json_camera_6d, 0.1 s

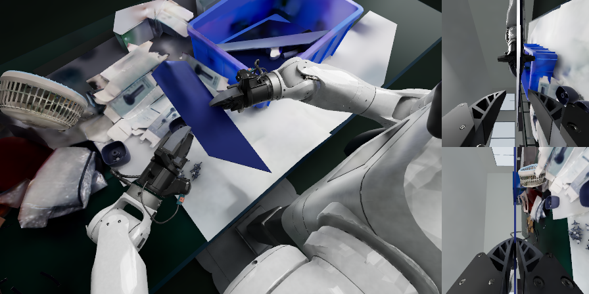R -18 -109 547, -94 31 -12, 1 39 92, 2. L -82 -32 509, 49 -80 35, -1 40 92, 50. Camera 746, 0 -39 -92
{"right": {"position": [-0.018, -0.109, 0.547], "rotation": [-0.331, -0.869, 0.368, 0.006, 0.388, 0.922], "gripper": 0.002}, "left": {"position": [-0.082, -0.032, 0.509], "rotation": [0.872, 0.453, -0.187, -0.008, 0.395, 0.919], "gripper": 0.050}}

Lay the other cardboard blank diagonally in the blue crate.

{"right": {"position": [-0.018, -0.109, 0.547], "rotation": [-0.332, -0.868, 0.368, 0.006, 0.388, 0.921], "gripper": 0.000}, "left": {"position": [-0.085, -0.026, 0.508], "rotation": [0.874, 0.449, -0.188, -0.007, 0.398, 0.917], "gripper": 0.050}}
